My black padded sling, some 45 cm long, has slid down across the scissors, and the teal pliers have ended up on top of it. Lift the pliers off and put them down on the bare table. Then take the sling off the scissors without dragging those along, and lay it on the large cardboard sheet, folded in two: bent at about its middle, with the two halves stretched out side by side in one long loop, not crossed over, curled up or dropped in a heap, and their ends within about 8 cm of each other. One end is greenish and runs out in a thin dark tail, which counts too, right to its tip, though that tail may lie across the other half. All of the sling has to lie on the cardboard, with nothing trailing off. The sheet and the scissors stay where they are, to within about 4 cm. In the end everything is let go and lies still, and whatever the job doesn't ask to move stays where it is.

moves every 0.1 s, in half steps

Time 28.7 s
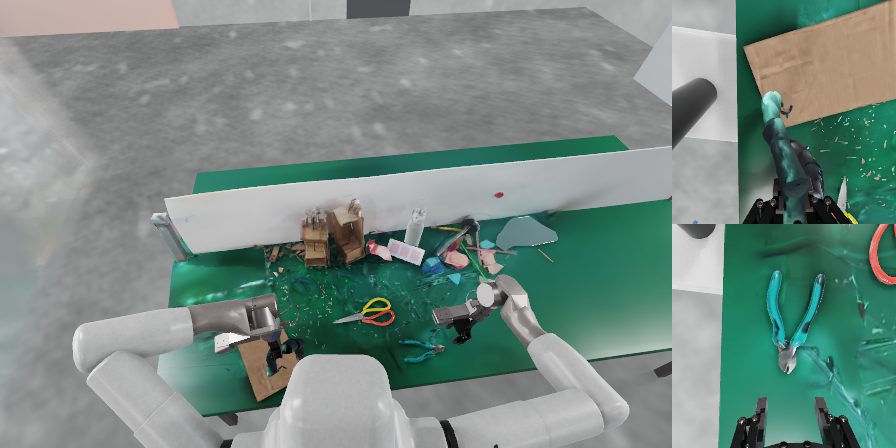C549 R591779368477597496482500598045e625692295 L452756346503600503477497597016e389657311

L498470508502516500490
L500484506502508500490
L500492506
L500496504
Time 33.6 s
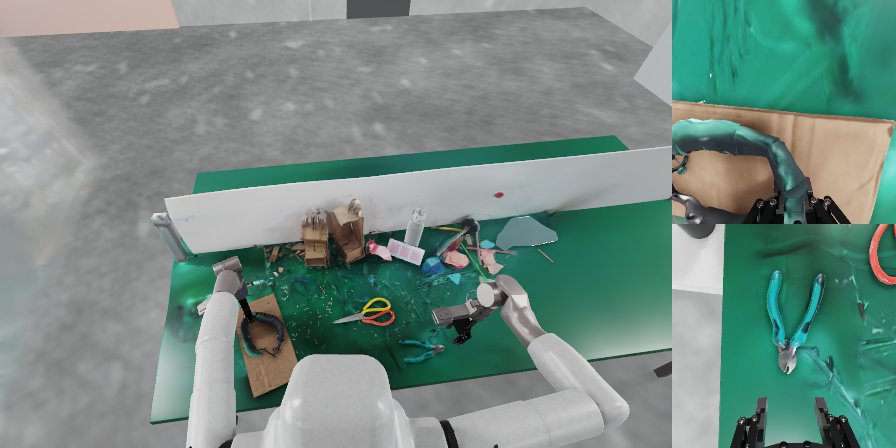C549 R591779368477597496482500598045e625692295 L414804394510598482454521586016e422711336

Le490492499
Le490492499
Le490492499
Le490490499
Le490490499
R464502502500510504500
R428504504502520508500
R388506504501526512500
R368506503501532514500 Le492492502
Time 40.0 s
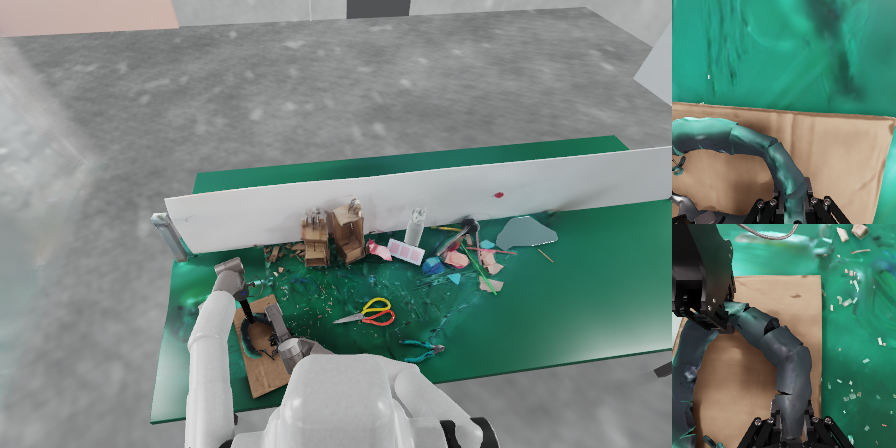C549 R441804381464574557587504549019e540742322 L415805394509598483457519588016e419707336

R483490473500466494490 L504498504506510502490
R483498477500468494490 L504500502504510502490
R485502481500474496490 L504498502504508502490
R489502487500480496490 L504500502504506502490
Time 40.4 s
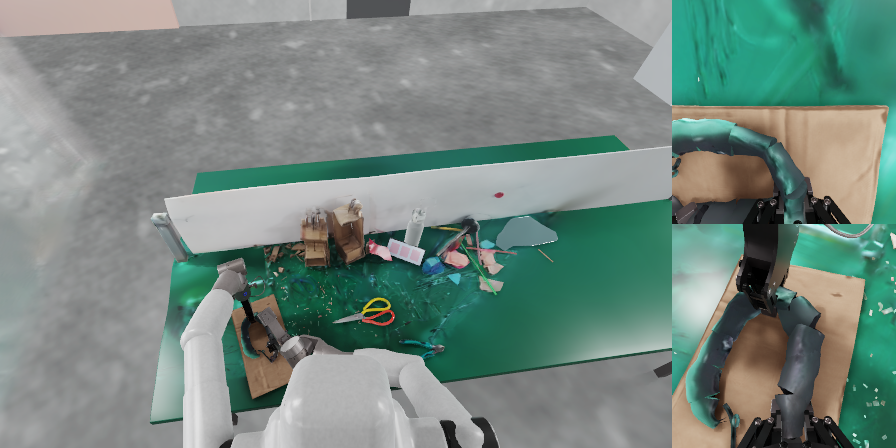C549 R437804376456575548575502566019e543740326 L416805394507599485462516591016e416703336

R491502490500484496490 L504500500502506502490
R490504492502486498490
R492506494500486498490 L502500502504504500490
R494508492500486496490 L504500504504504500490
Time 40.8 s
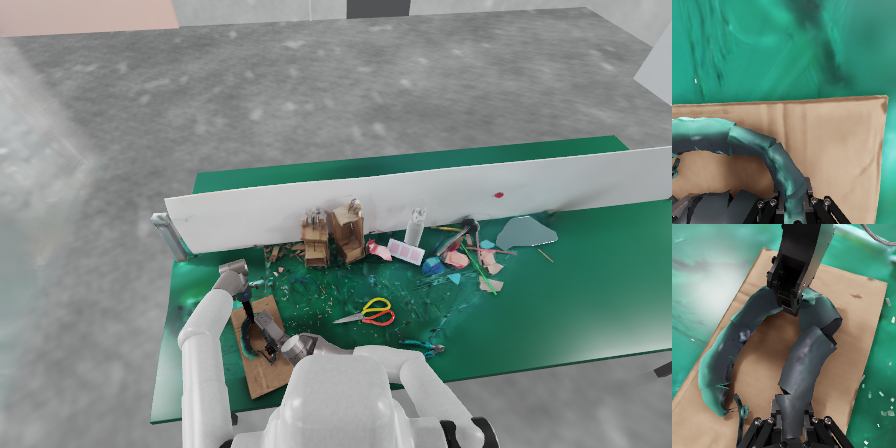C549 R435805374452576544569501573019e543738327 L416805394506599486464515592016e415702336

R492506494500486496490 L502498504504504500490
R494506494500492498490 L502498502
hold
hold
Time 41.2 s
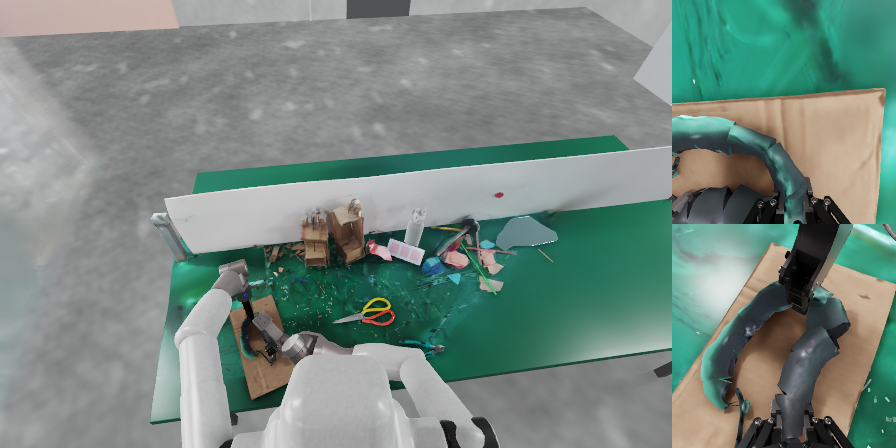C549 R435806374451577541565500576019e543737329 L416805394506599487465514593016e414701336

hold
hold
hold
hold
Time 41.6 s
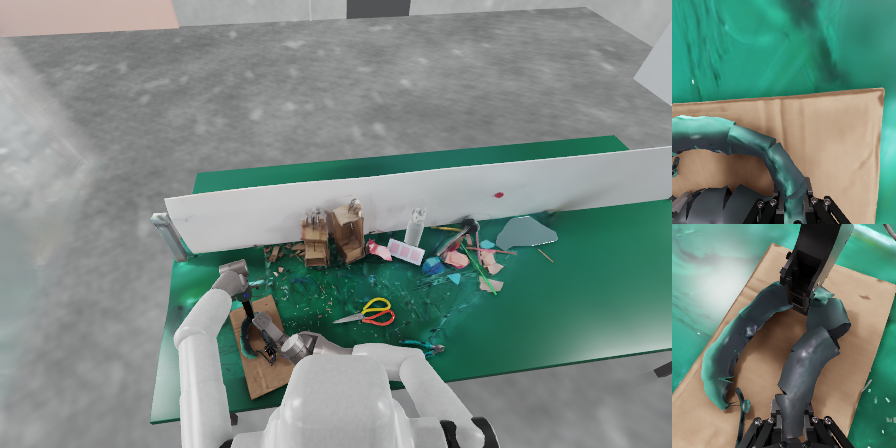C549 R434806374451577541565500576019e543737329 L416805394505599487466514593016e414701336

hold
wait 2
R500500500500500500522 L500500502500500500521
R500500500500500500522 L500500502500500500521
R500500500500500500518 L502502500500500500517
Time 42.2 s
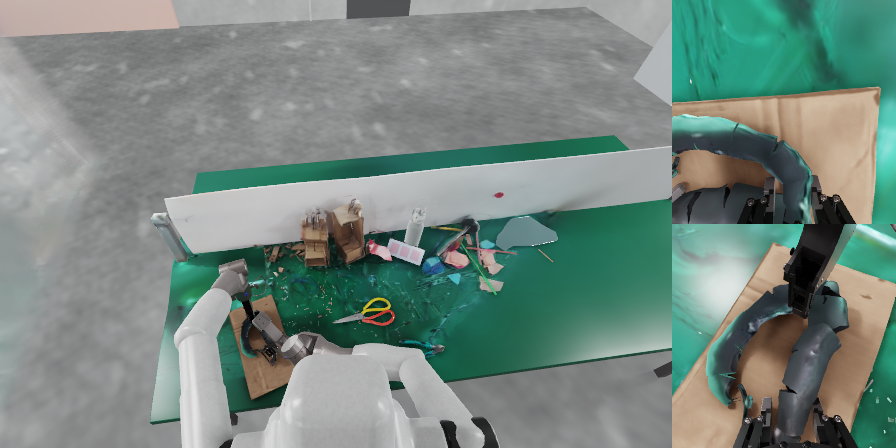C549 R434806373451577541564500576037e543737328 L416805395505599488465513593033e414701336

L502502496498500500505
L502502498
hold
hold
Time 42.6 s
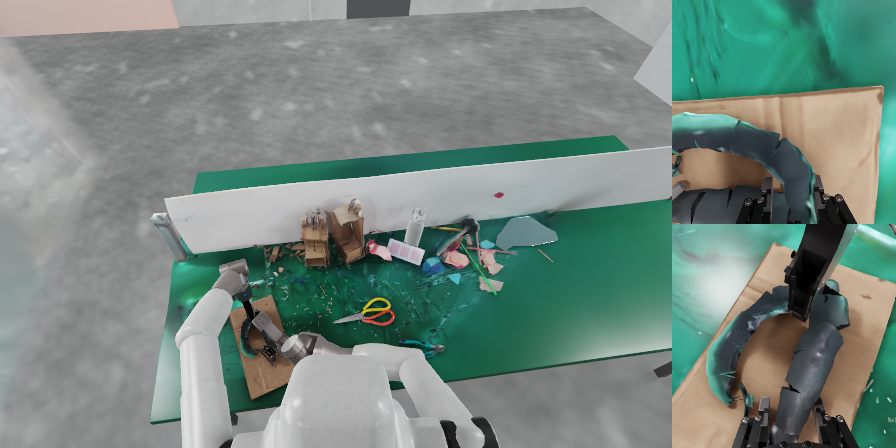C549 R434806373451577541564500576040e544737329 L416805395505599487465514593035e414700336

R512464493 L496464502
R525428485 L494426506
R551414491 L480402505510500499500
R572422500 L472404495516500495500
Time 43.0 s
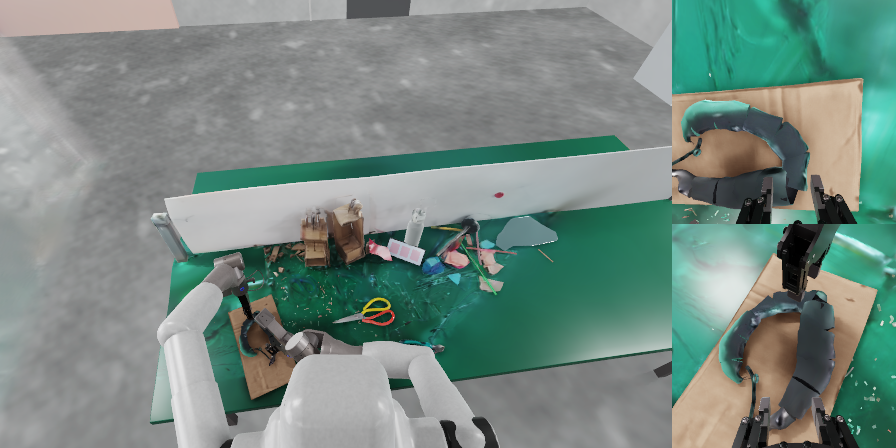C549 R441793370451577541564500577040e552737330 L414792395506599491466511593035e406690333

R580444508502500502500 L471420482516500493500
R574458510e577502492 L477436481516500493500
R572466510e571502488 L477444479516500493500
R546480506 L485462487510500495500
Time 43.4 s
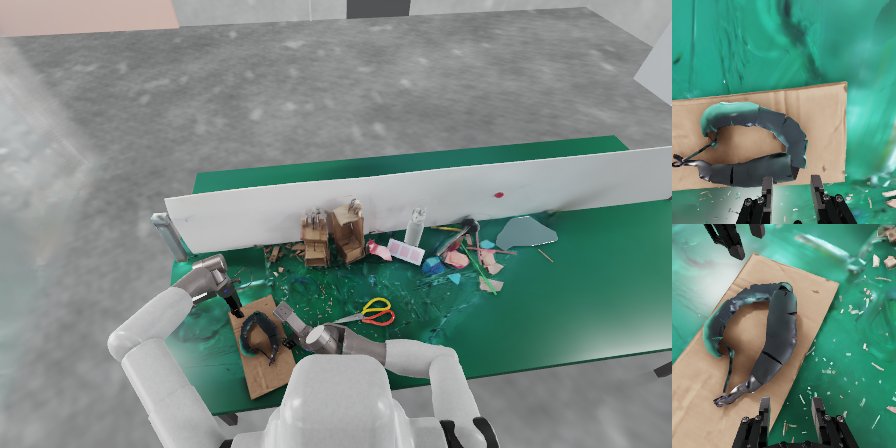C549 R455785372450576542564500577040e566736329 L409781391511599502466502594035e391678322

R546478506502502502500 L483462487510500497500
R558472503 L479456483512500495500
R568470507 L473450481514498495500
R548480508 L481464487510500497500
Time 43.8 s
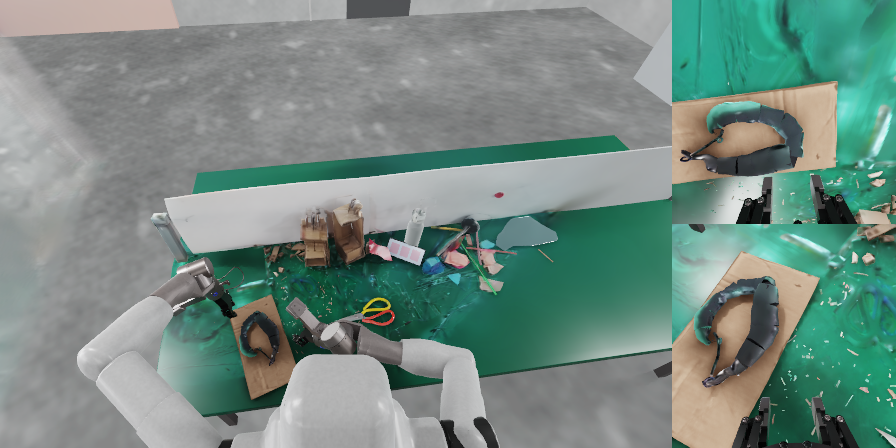C549 R465780373450575542565500576040e576735328 L406773388514599510466496594035e384673313

R538482506 L492484494
R536482504502500502500 L498496500
R536482506 L498500500
R532486506 Le494506496
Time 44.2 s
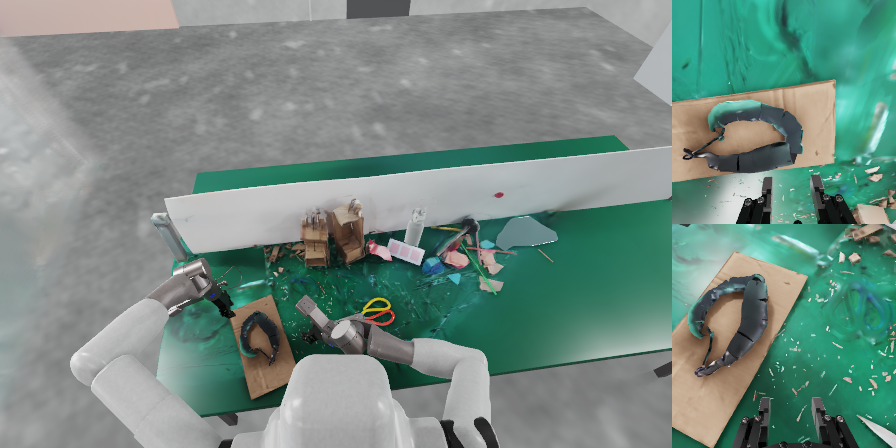C549 R471777373449575543565500576040e582733327 L405771388514598511466495594035e382673311

R524488503
R520490503
R516490503
R516492505
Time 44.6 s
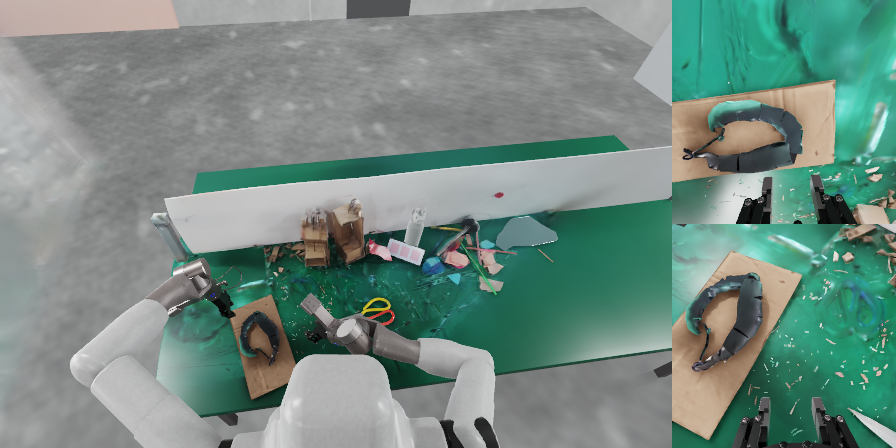C549 R474776373449574543565500576040e585731326 L405772388515598511466495594035e382673311

R516492503
R518492503
R512494503
R506496502
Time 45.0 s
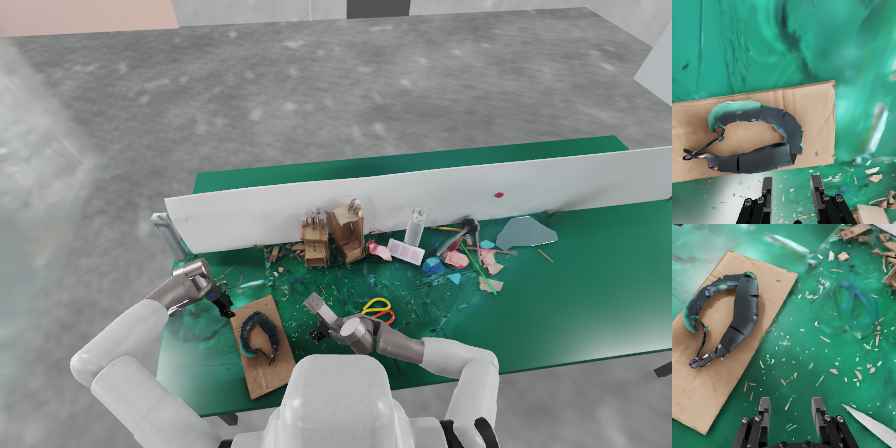C549 R477775374449574543565500576040e587730325 L405772388514598511466495594035e382674311

hold
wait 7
L502504496500488500500
L502510492500476500500
L509518486498466498500
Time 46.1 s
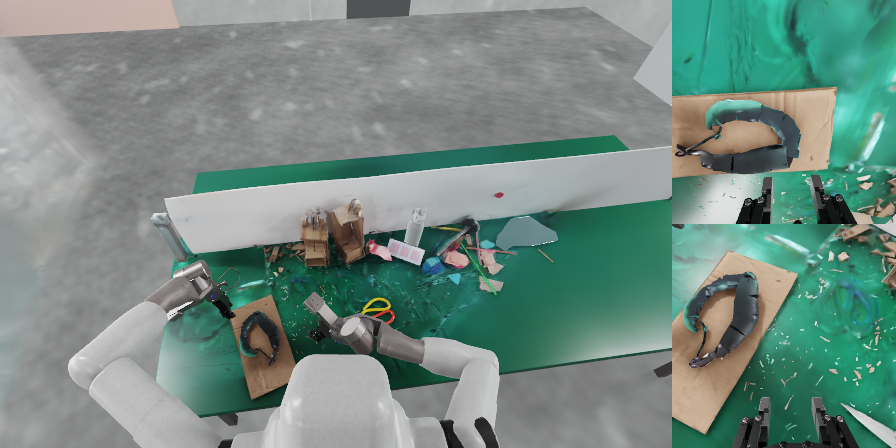C549 R477774374449574543565500576040e587730325 L405773387513598512454495589035e381675310

L511522485496460498500
L511524483496458498505
L511522483496458498505
L511522481496458498505
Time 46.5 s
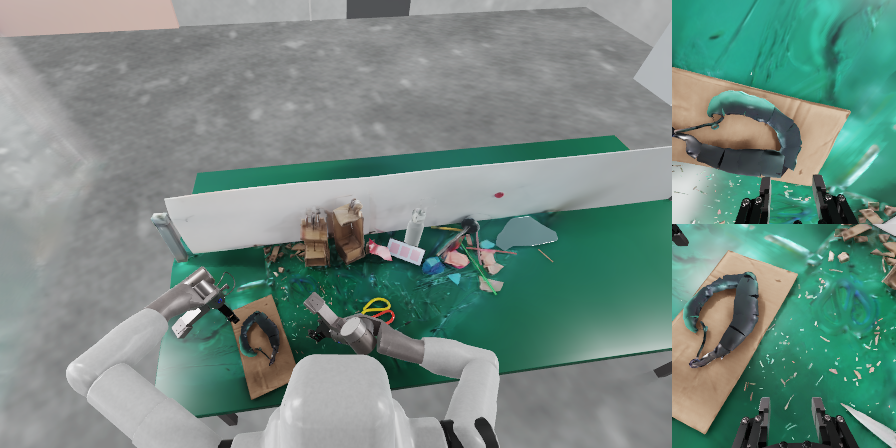C549 R477774374449574543565500576040e587730325 L406777384509599514429497570039e378678308

L511522483498458500500
L511524483498458500500
L513524483496460498500
L513524483496460498500
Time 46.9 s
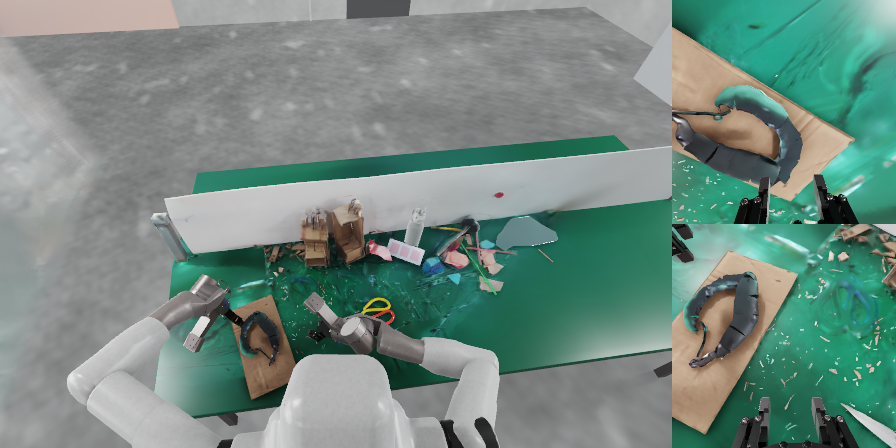C549 R477774374449574543565500576040e587730325 L408781381505599514411498545041e376684305

L511524483496458498500
L511524481496458500506
L509524482498458500506e500498500
L509522482498458500506e502492502
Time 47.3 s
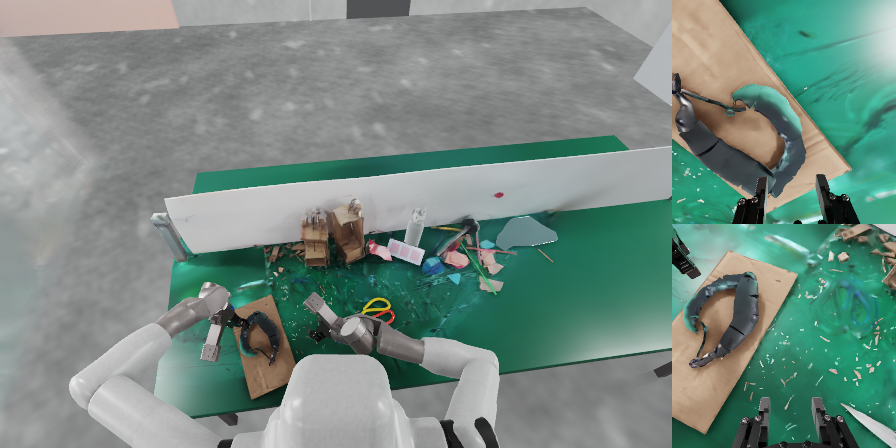C549 R477774374449574543565500576040e587730325 L410786378502599513401500514046e376688304

L503522482496458502500
L507522484496458500500
L509524482496458500500
L507522482496464500500
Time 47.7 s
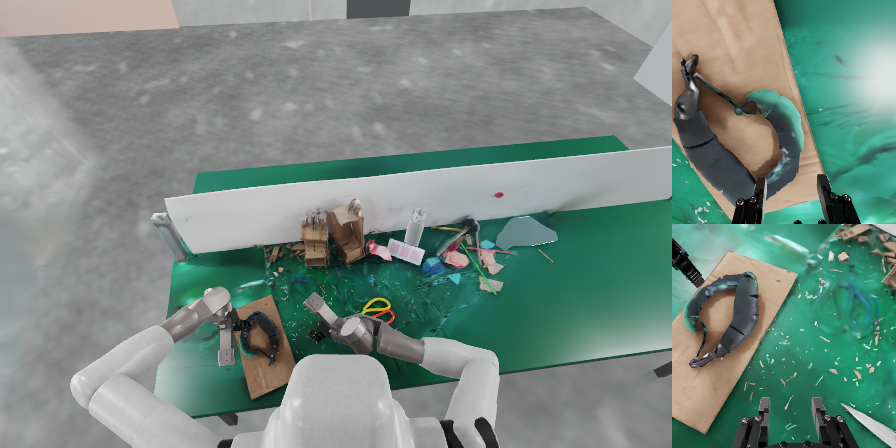C549 R477774374449574543565500576040e587730325 L411790375499599512402501482048e376688305

L509520482498470500500
L505516486498478502500
L505512488496484500500
L502506494498492500500
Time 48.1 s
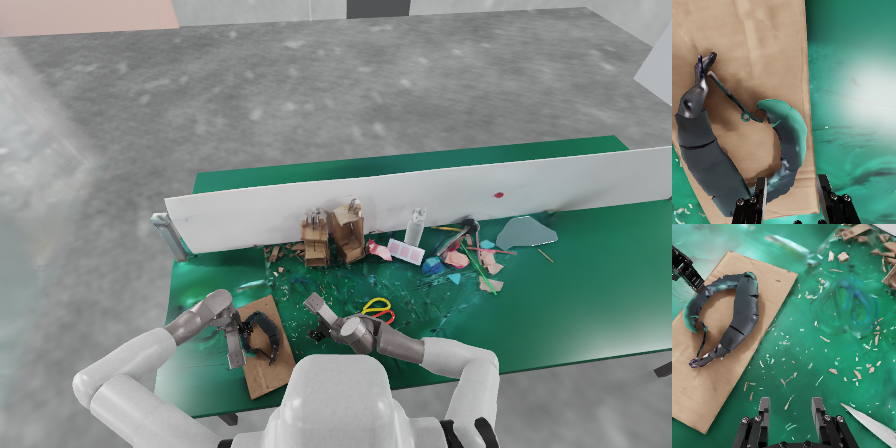C549 R477774374449574543565500576040e587730325 L412792373497599510405500468048e376689305

L500504498
hold
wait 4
L498524500
L496542504
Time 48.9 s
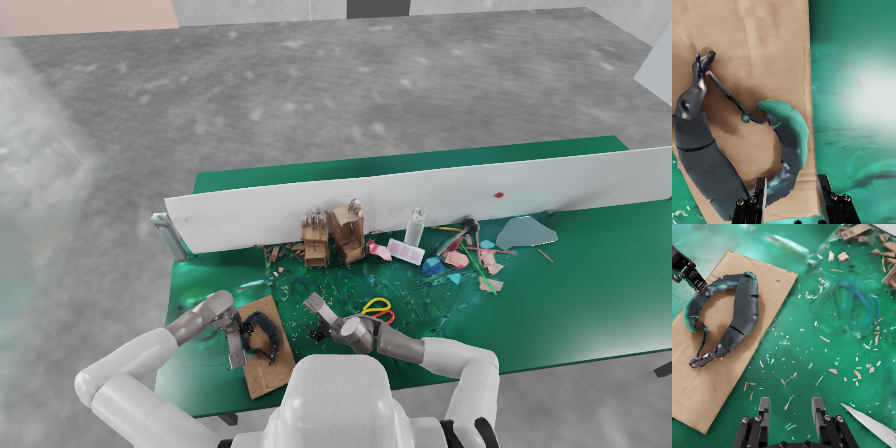C549 R477774374449574543565500576040e587730325 L412795374497599510405500468048e376690306

L494548502
L496528500
L498522500
L498522504
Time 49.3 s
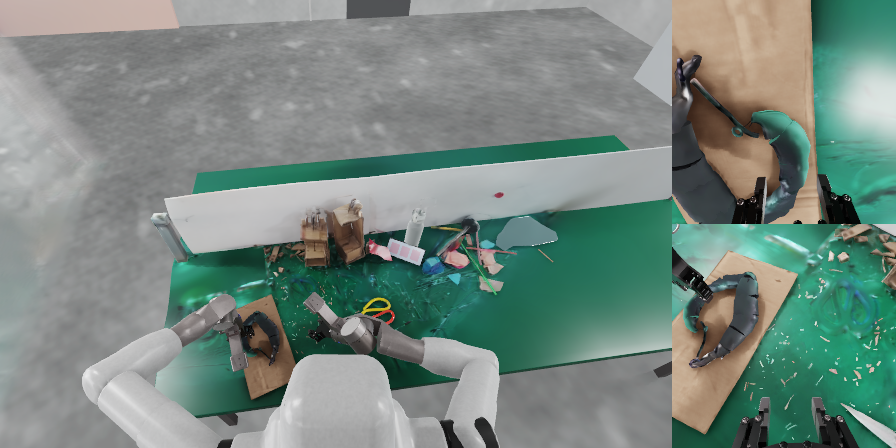C549 R477774374449574543565500576040e587730325 L411801374497599510405500468048e378692308

L498524502
L498518502
L498516502
L498516502
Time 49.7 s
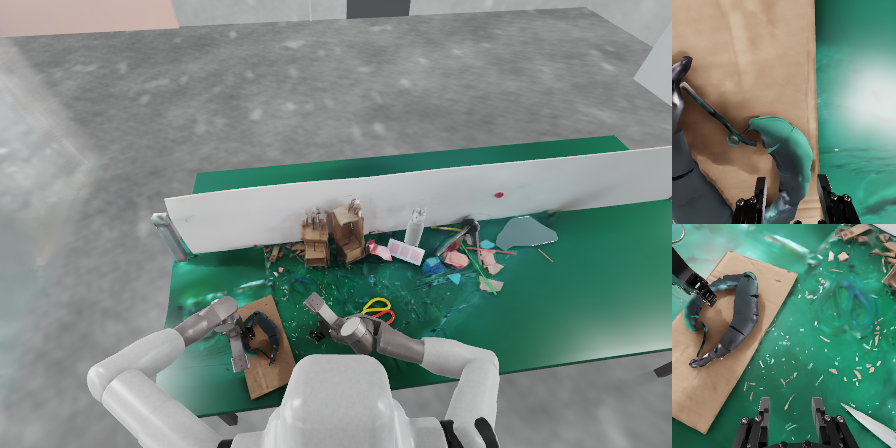C549 R477774374449574543565500576040e587730325 L411805375497599510405500468048e379694309

L498516500
L498516502
L498510502
L498504500500500500460
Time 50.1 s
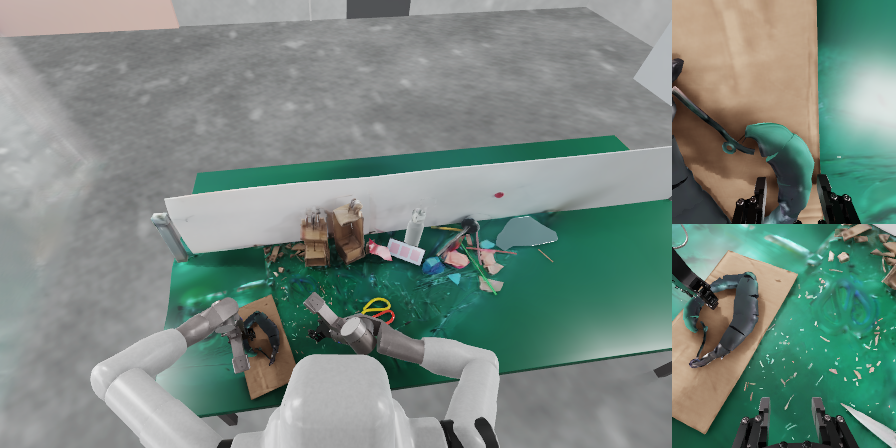C549 R477774374449574543565500576040e587730325 L411807375497599510405500468042e379695310

L500500500500500500460
L500500500500500500463
L500500500500500500480
L500500500500500500482
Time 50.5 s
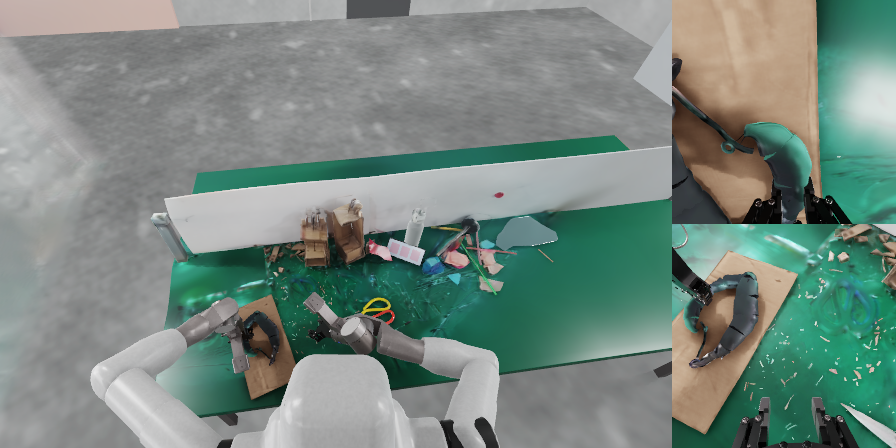C549 R477774374449574543565500576040e587730325 L411807375497599510405500468018e380695310

L500500500500500500482
L500500500500500500482
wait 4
L512494503
L524490503
L530486506
L518488507
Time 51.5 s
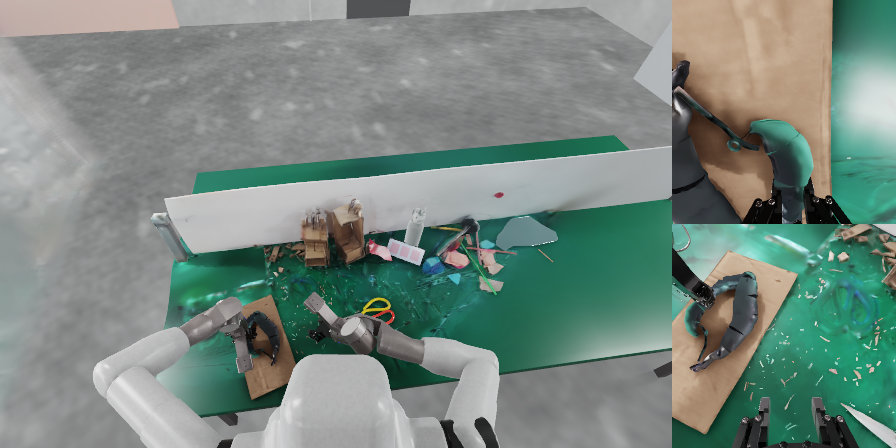C549 R477774374449574543565500576040e587730325 L414806375496600509405499468018e380694311

L514494507502498498490
L514500505502494500490
L518502503
L520504499500496498490
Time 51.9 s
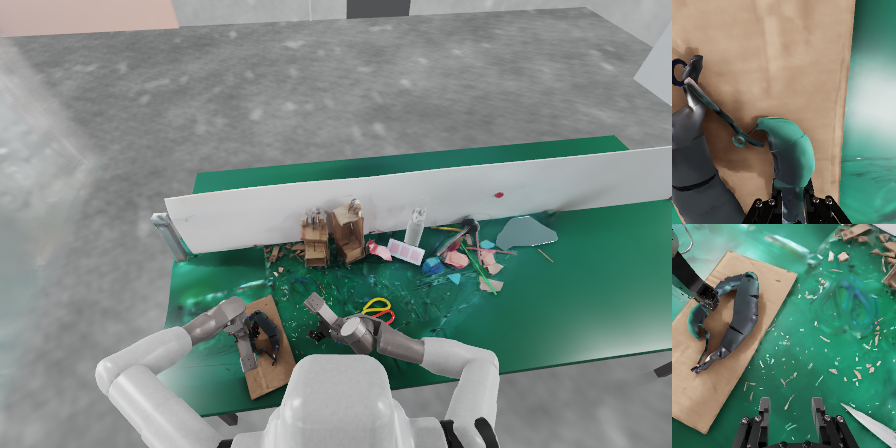C549 R477774374449574543565500576040e587730325 L416806375496599510406500465018e381695312

L518504499500496498490
L516504499500496500490
L512502501
L508500500
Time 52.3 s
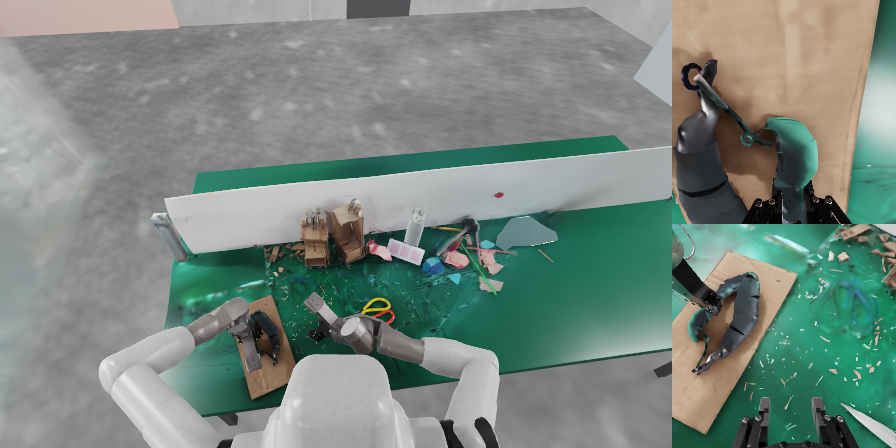C549 R477774374449574543565500576040e587730325 L419807375496599510407500463018e382695313

hold
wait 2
L502498502500500498527
L502500502500500500527
L500500500500500500522
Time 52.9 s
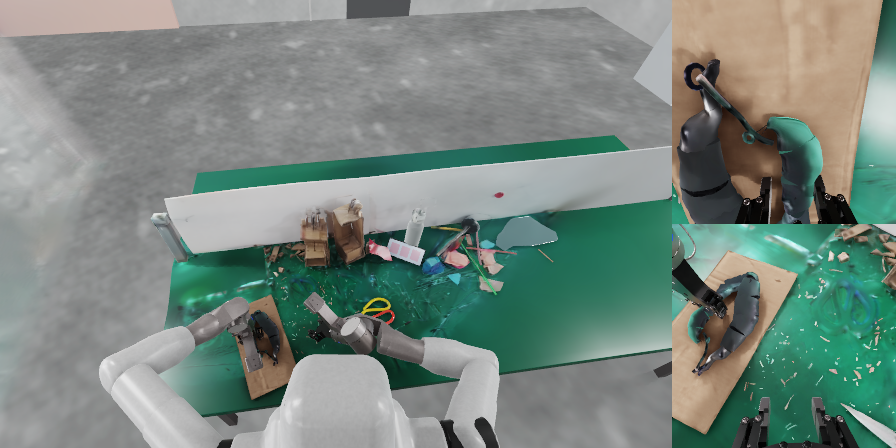C549 R477774374449574543565500576040e587730325 L419807375496599510407500463040e382695313

L498500500500500500506
hold
hold
hold
L500468498
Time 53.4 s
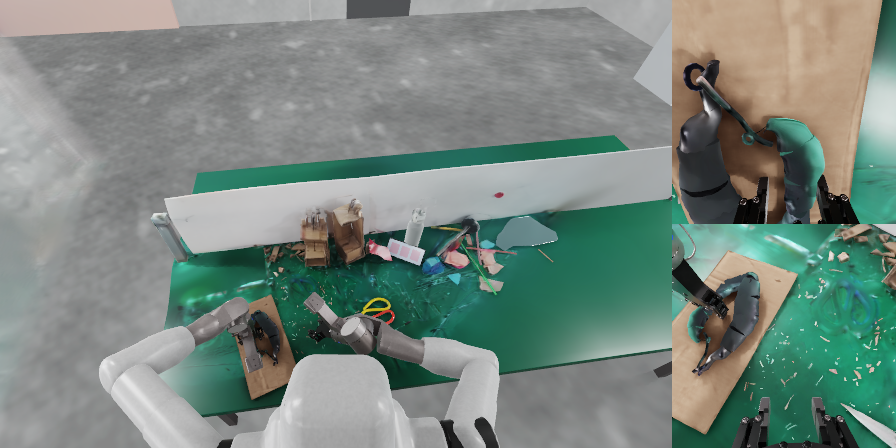C549 R477774374449574543565500576040e587730325 L419806375496599509407500463043e381695312

L500436494
L494414500
L484412499
L468414498
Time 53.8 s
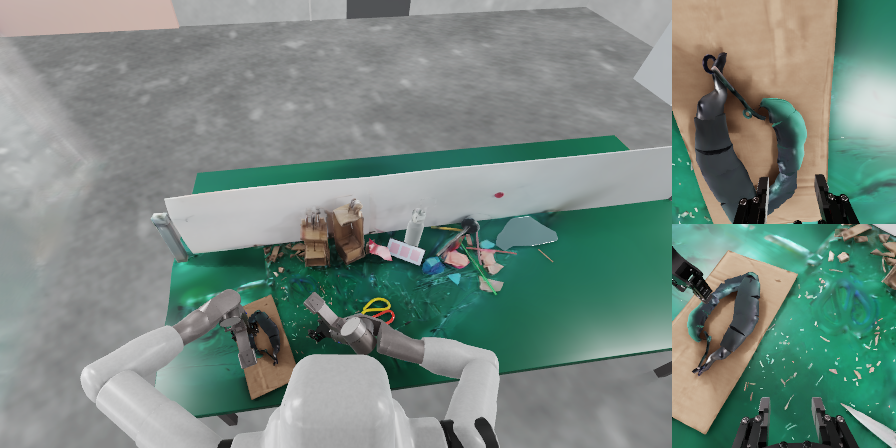C549 R477774374449574543565500576040e587730325 L416791373496600509407500463043e377689307

L458414498
L450414499
L450412499
L470446502
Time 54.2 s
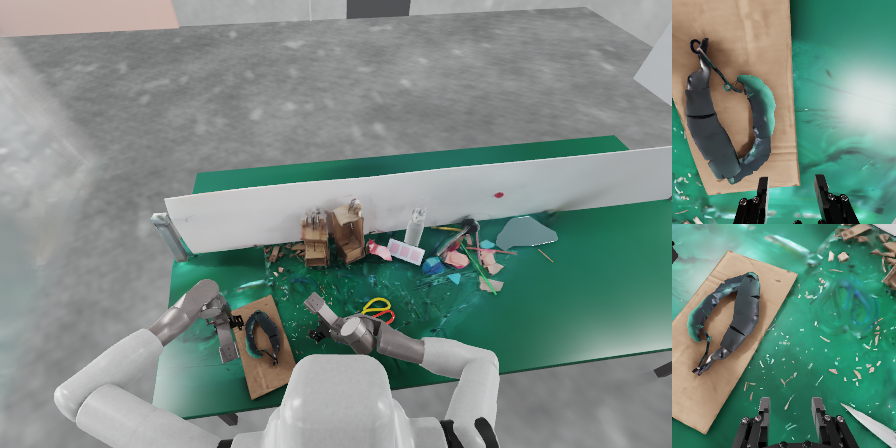C549 R477774374449574543565500576040e587730325 L407776372496600509407500463043e373685298

L492478506
hold
hold
hold
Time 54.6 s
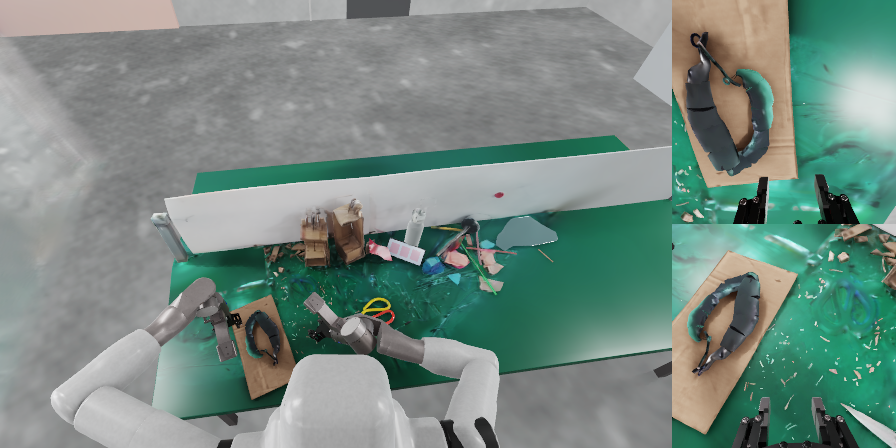C549 R477774374449574543565500576040e587730325 L407775372496599510407500463043e372684297

hold
hold
hold
hold
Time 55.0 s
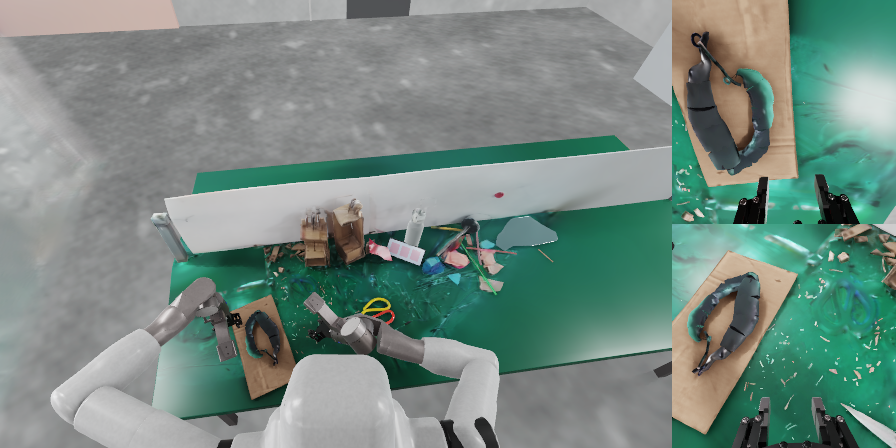C549 R477774374449574543565500576040e587730325 L407774372496599510407500463043e372684297

hold
hold
hold
hold
